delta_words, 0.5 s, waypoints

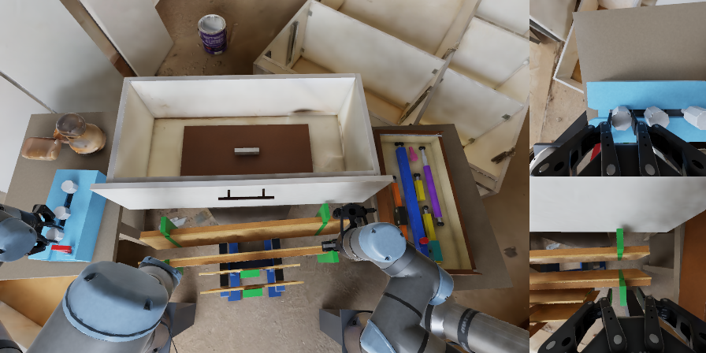R 242 836 108, -1 99 10, 100 0 9, 52. L -607 827 135, 0 100 0, 3 0 100, 38. Camera 1476, 2 93 37, 100 -2 0

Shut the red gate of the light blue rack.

R close 1 L left 1 up 13 away 1 open 7
